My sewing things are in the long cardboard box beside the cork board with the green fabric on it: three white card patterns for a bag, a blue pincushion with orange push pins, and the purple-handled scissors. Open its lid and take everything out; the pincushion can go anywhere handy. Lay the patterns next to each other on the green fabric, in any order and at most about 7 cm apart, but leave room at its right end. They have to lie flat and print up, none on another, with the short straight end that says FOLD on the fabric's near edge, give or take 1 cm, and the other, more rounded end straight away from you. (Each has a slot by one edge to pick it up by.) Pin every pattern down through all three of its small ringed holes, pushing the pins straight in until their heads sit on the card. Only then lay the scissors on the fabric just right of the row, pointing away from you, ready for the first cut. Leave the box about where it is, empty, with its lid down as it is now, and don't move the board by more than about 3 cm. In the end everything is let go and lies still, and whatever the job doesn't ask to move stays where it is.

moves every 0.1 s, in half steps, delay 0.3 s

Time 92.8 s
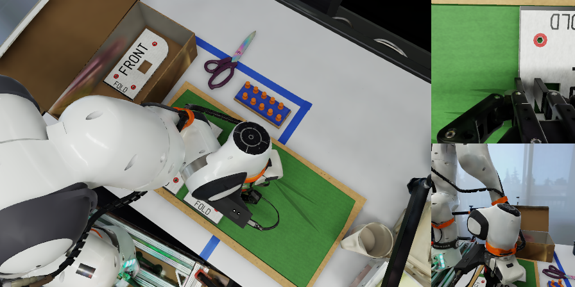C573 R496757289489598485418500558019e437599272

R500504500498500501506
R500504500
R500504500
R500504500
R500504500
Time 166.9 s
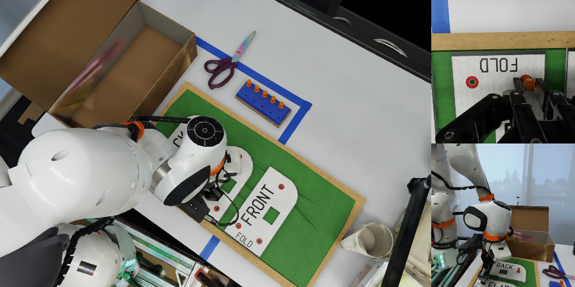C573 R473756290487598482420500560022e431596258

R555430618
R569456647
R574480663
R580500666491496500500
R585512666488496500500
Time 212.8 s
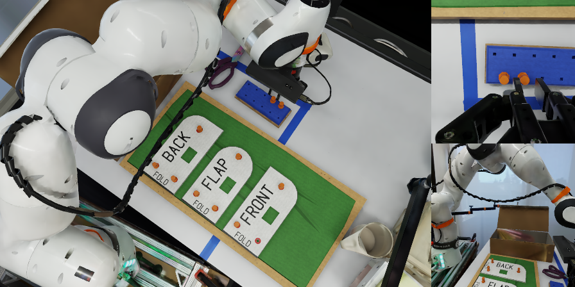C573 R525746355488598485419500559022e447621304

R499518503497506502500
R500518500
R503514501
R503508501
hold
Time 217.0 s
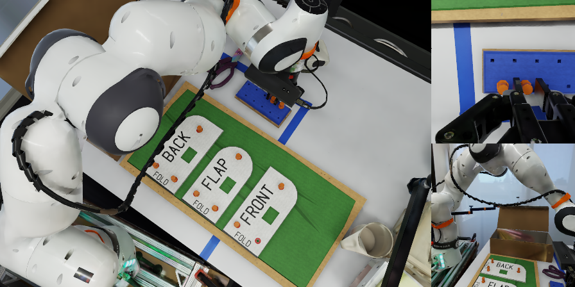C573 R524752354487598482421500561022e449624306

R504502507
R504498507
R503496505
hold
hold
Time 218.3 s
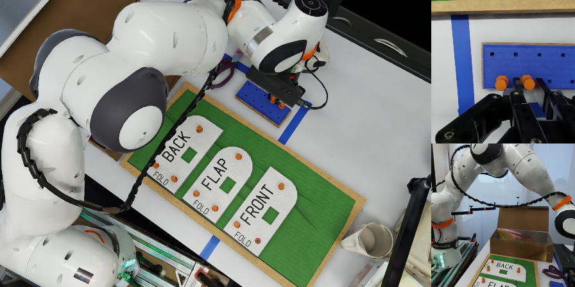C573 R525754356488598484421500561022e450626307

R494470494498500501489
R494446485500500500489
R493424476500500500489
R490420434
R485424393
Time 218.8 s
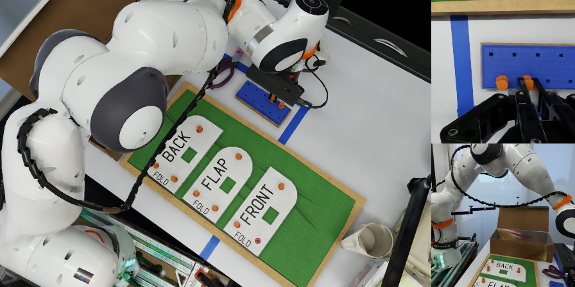C573 R524754356487598484421499561012e450625306

R476448348
R465466320
R457482311
R453488308
R450490310
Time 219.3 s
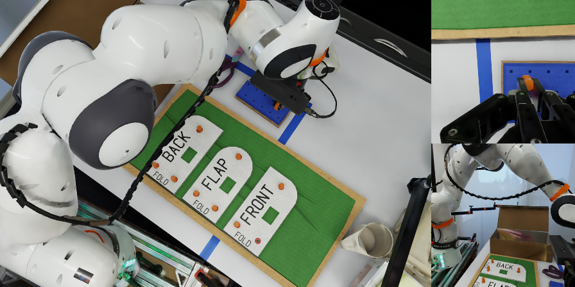C573 R526743343486598483421499561012e448617299

R450490315504496495490
R449488317505496497490
R450488322507496496490
R451490325507496496490
R451490328509496495490
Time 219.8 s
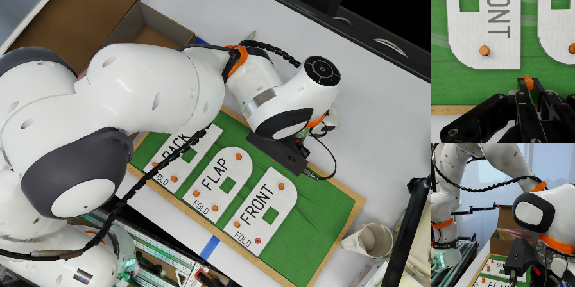C573 R523743308485597480421500562012e444606284

R454494342509496495490
R457496354511498496490
R464516396511496496490
R471534429509496495490
R477548467507496496490
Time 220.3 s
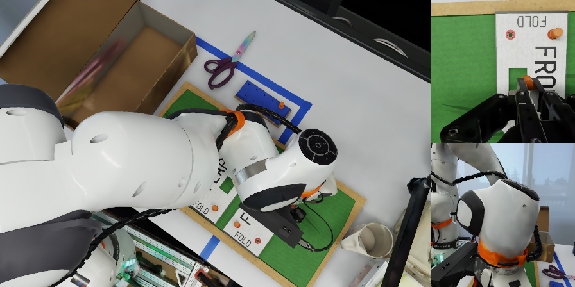C573 R518742273485597479421501562012e441600268

R481554488504496495490
R486548499502496496490
R489542501
R490528503
R493518504e505502497
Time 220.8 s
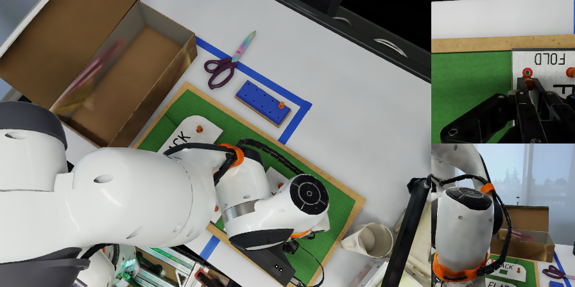C573 R515747260485597483421499562012e441599263

R495510503504498495490
R495504503504500495490
R497502502503500494490
R497500502503498494490
R493500504
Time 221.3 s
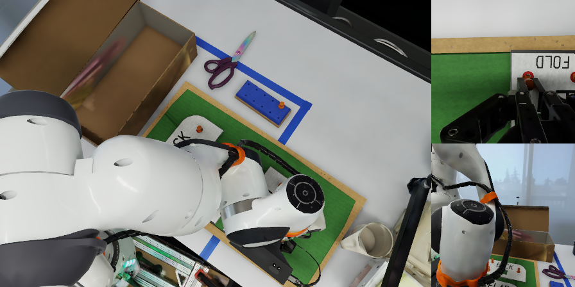C573 R514751260485597482421499561012e444600267

R491498505
R493496504
R497494502
R498496501
hold
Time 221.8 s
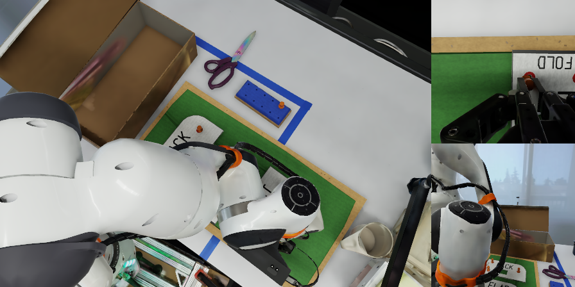C573 R514752260487598482420500560012e444600266

hold
hold
hold
hold
R499502498
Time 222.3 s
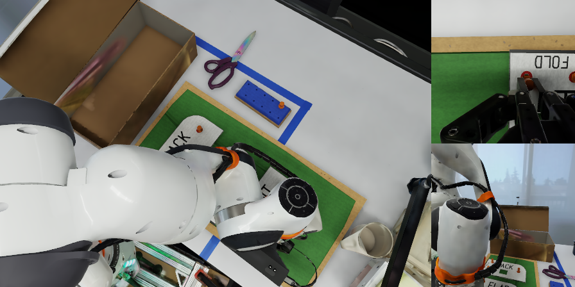C573 R513751260488598484420500560012e443599264

R496502500
R496508500
R497512499
R498516501
R500520500
R502524499
R503528498
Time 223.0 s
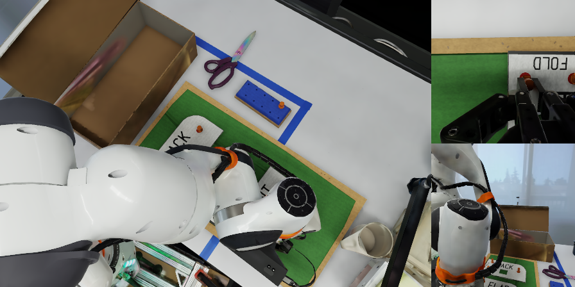C573 R512752260488598484420500560012e443600265

R503530498
R505532497
R504526495
R503520494
R503514494
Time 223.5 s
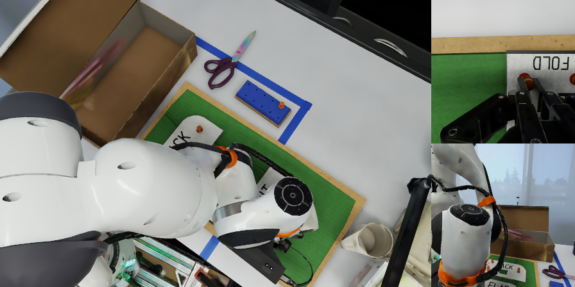C573 R512754261488598483421501561012e444600266

R503512494
R503510494
R503510494
R503510494
R503510494
R503510494
R503510494
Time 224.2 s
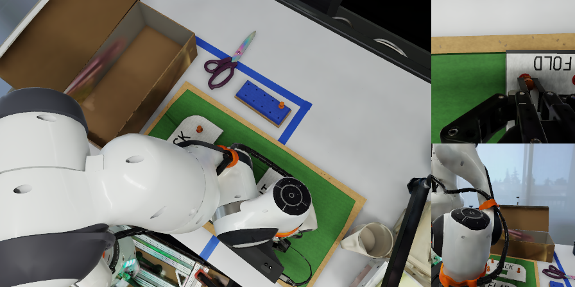C573 R512756261488598483421501561012e446601268

R503510494
R501506497499500503514
R499500498499500503510
R495484498499500503510
R490466499
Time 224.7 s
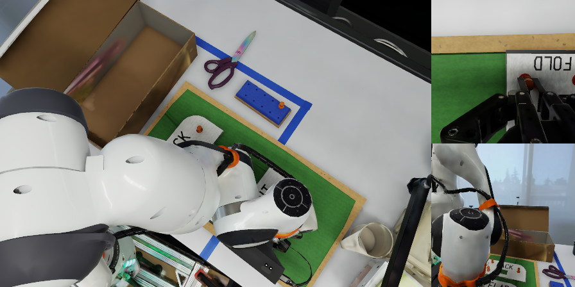C573 R512756261488598484421500561012e446601268

R492442514499500503540
R492418530501502502540
R490426584504502500538
R486440625506504499528
R478462660506504499519
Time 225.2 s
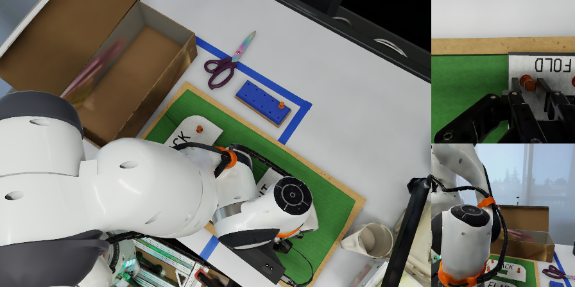C573 R512754260488598482420501560025e445601267

R472480674504504500509
R470492682504506500500
R471496680504506500500
R476500677503506501500
R480502675502506499500
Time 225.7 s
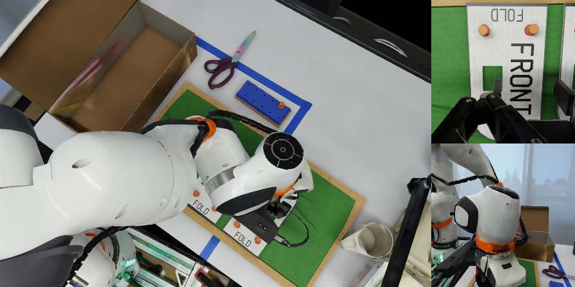C573 R510745285492599488421501561063e437597263

R481506674502508499500
R482508676500508500500
R483510677500508500500
R483510680500506500500
R481510681500506500500
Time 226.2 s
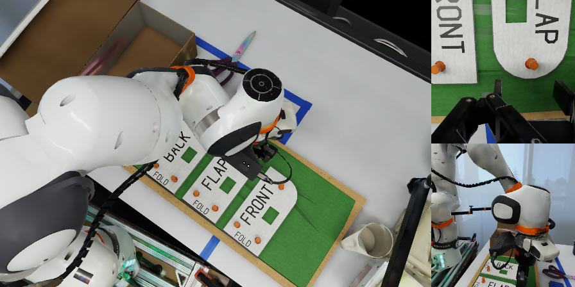C573 R505744316494600493422500562062e436599272

R481512681500506500500
R479512682500506500500
R480514684500506500500
R481518685500506500500
R483522689499506498500
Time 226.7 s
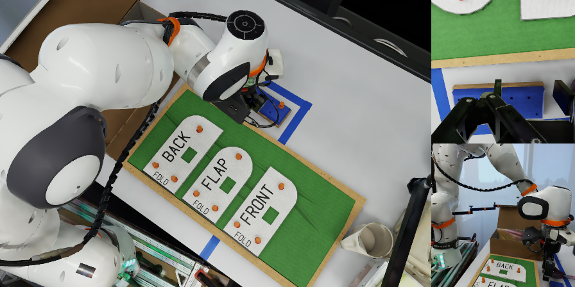C573 R501743349497600498424500565062e436604286

R486550657
R489578626498504501500e521590594
R492590576e524578574
R498588540
R502568520
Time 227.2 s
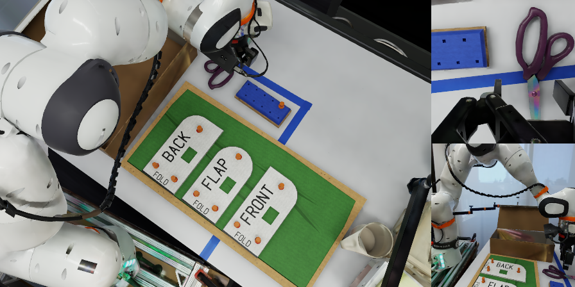C573 R497744383501600502425499566062e436614302

R501548511
R497528511
R494516513
R492510514
R492510514
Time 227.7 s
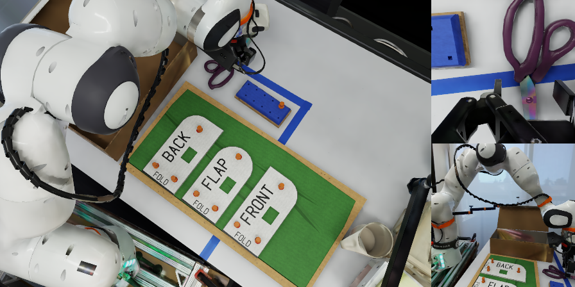C573 R497757388500600500426500567062e439623310

R494510510
R497510506
R499506503
hold
hold
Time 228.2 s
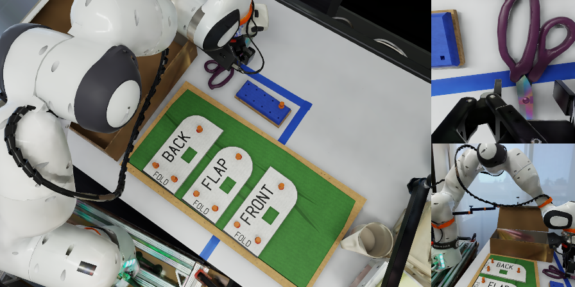C573 R496758390500600501426499568062e439624311

R499496498
R498496497
R498498497
R497498495
R497498495
R497498495
R498498497
R498496497
R499496498
R499496498
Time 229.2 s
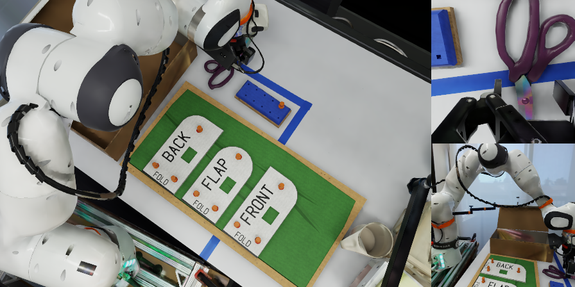C573 R496759390499600501426499568062e439625312

R499496498
R499496498
R499496498
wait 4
R499510498
R500520500500496500500
R500528500
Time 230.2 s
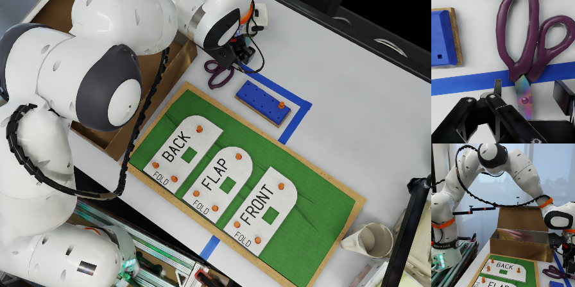C573 R496758390499600500426499567062e439625312

R498534501499496498500
R499536503
R500534504
R504532507
R506530510
R509530511
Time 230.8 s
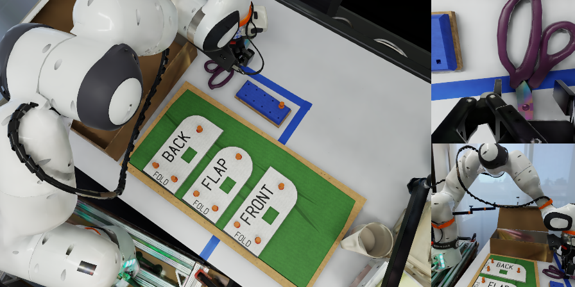C573 R495760389499600499425500566062e439625312

R508530514
R508530514
R508530514
R506526515
R507522517
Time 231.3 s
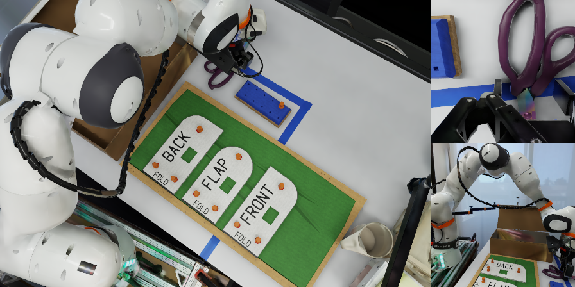C573 R495763388499600498425500566062e439627313

R507518517
R507516517
R507516517
R507516517
R505516513
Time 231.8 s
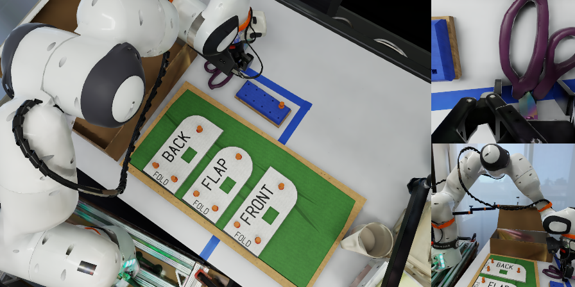C573 R495764388499600498425501566062e439627314

R504512511
R504512507
R504512502
R503512501
R503512501
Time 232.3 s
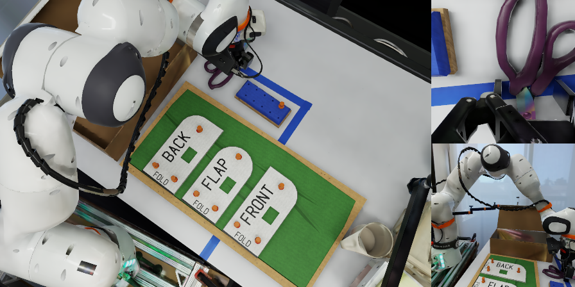C573 R495765390500600500425500566062e439628314

R502502499
R499492498
R499492498
R499492498
R499492498500500500460
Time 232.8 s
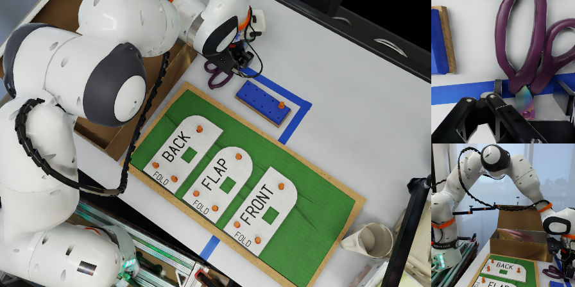C573 R495765390500600500425500566062e440628314

R499492498500500500460
R498494497500500500460
R495492491498500501460
R492494491498500501460
R492494491498500501461
R492494491498500501461
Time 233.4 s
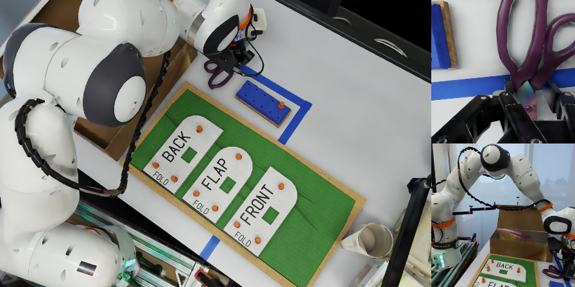C573 R496764391500600501425500566040e440628314

R492494491
R492494491
R492494491
R492494491
R489476485
R486460480
R489422472
R494384465
R512370420
R530372375
R543406328495496503490
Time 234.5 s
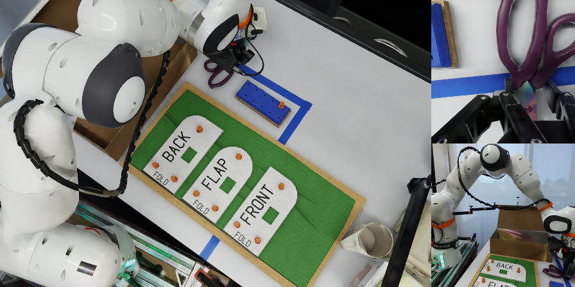C573 R497762391501600502425499566040e440626312

R549438302495496503490
R546462290495496503490
R546472293497496502490
R544474298
R543474303
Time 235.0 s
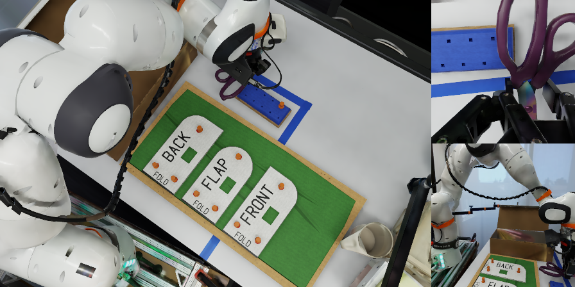C573 R506748375501600501425500566040e440615302

R543472308500494500490
R542472311502494499490
R541472313503494501490
R542474315503494501490
R543474317503494501490
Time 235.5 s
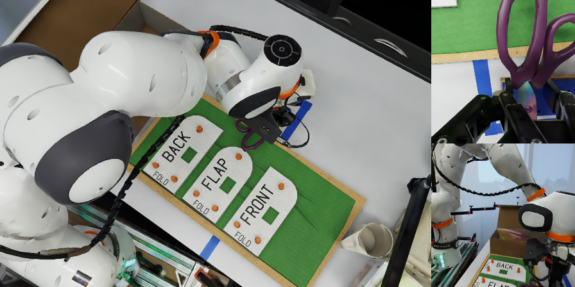C573 R519747339500600499425500566040e443608289

R544476321
R544478326
R546478329
R549480334504496500490
R551482338504496500490
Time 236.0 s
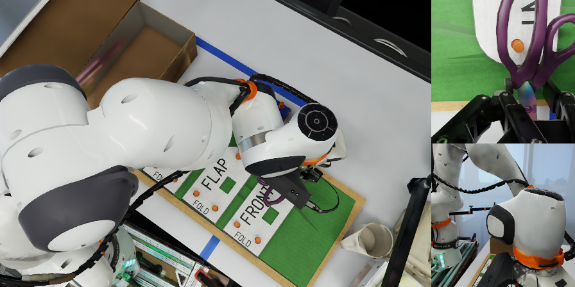C573 R533747300499600498423501564040e448605277

R543508372
R537532408
R520550454e547528498
R510560485e545530507
R504550502
